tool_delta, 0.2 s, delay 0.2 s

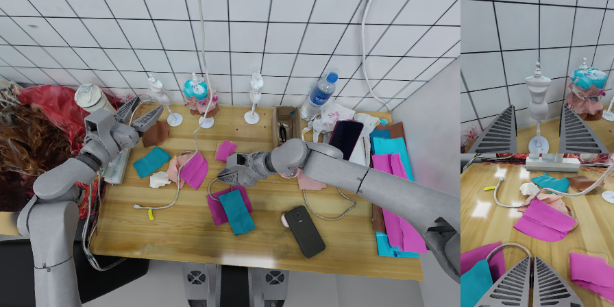R -56 771 190, -65 76 1, 4 2 100, 3. L -278 583 381, 35 34 87, 93 0 -37, 79. Base. Camera 788, -3 94 34, 100 3 0

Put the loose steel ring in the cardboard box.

R502498499500500500497 L500500500500500500502 B500500500
